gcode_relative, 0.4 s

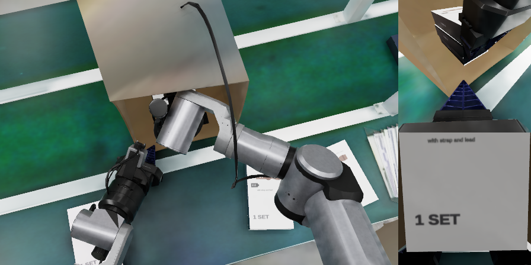R 508 -52 36, 37 1 -93, 1 -100 -1, 69. L 466 36 15, 73 -50 -46, -58 -82 -3, 0. Camera 183 -20 984, 29 -8 -95, -25 -97 0

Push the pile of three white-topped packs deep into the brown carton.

T1 G91 G1 X-12.1 Y0.2 Z0.7 A0.0 B-0.2 C0.0 S69.6
T2 G91 G1 X-3.4 Y0.3 Z8.5 A-0.1 B-0.4 C-0.5 S0.0
